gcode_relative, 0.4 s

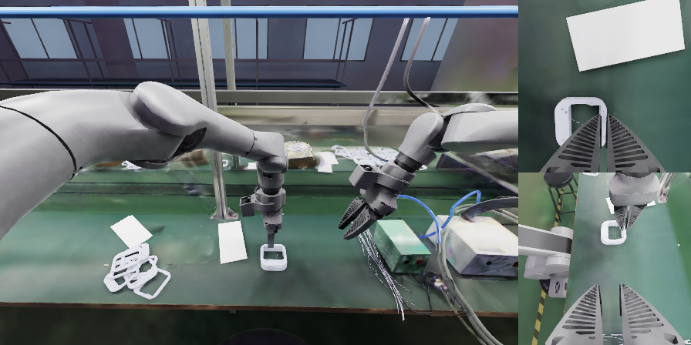R 336 -238 161, 0 41 -91, 100 0 0, 32. L 399 -21 31, 2 -3 -100, 100 -1 2, 8. Base. Camera -117 24 627, 86 0 -51, 0 -100 0

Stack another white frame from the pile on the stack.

T1 G91 G1 X0.0 Y0.0 Z0.0 A0.0 B0.0 C0.0 S33.0
T2 G91 G1 X-0.1 Y-1.4 Z-1.6 A-0.1 B0.0 C0.1 S0.0
